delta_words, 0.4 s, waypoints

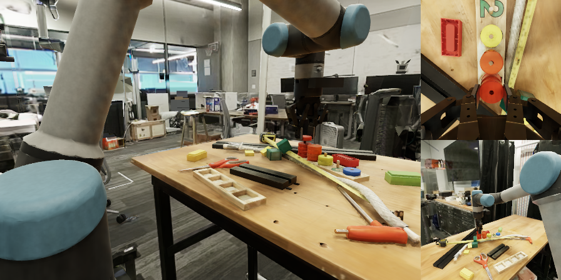R 276 133 695, 0 100 0, -94 0 -33, 33. Camera 218, 0 21 98, 100 2 0

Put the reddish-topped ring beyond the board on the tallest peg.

R down 5 tipaway 0 close 33
